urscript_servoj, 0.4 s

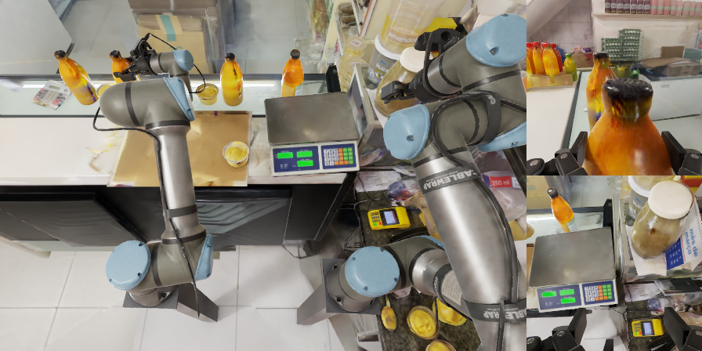R joints -74 -53 -111 -78 82 14, 371 -376 424, 50 -2 -87, -1 -100 2, 88. L joints -79 -148 -70 -2 155 -37, 785 566 160, 16 96 -24, 99 -17 0, 84. Camera -170 -32 956, 51 1 -86, 2 -100 1
servoj([-1.2881, -0.9315, -1.9397, -1.3604, 1.4369, 0.2463]) # right
rq_move(0) # right
servoj([-1.3801, -2.5795, -1.2257, -0.0262, 2.7127, -0.6411]) # left
rq_move(10) # left

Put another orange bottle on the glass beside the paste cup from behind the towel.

servoj([-1.3820, -2.5783, -1.2216, -0.0460, 2.7209, -0.6575]) # left
rq_move(0) # left
